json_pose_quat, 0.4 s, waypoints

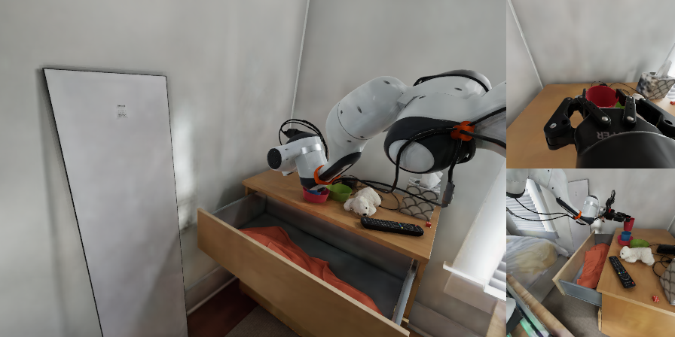R 760 -275 188, 15 -97 -19, -99 -15 -2, 72. Camera 172 595 507, 71 -60 -36, -62 -78 7
{"arm": {"position": [0.760, -0.275, 0.188], "rotation": [0.408, 0.581, -0.508, 0.487], "gripper": 0.072}}

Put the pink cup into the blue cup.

{"arm": {"position": [0.762, -0.275, 0.151], "rotation": [0.410, 0.592, -0.515, 0.465], "gripper": 0.032}}
